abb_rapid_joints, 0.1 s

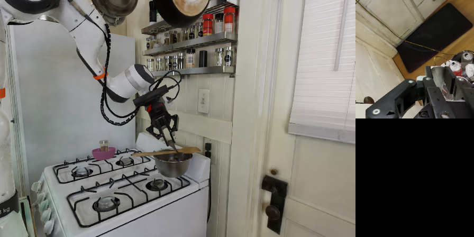R joints 9 5 -2 -126 -48 107 -14, 498 -111 250, -10 -72 -68, -73 52 -44, 22. Camera 68 -656 451, 64 75 -17, 76 -64 2
MoveAbsJ [8.8,5.0,-1.8,-125.6,-47.5,107.3,-13.9], vmax, fine, tool0;
g_MoveTo 22.0;

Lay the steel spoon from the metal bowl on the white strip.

MoveAbsJ [6.5,-3.8,-4.0,-130.3,-39.0,110.2,-18.8], vmax, fine, tool0;
g_MoveTo 0.0;
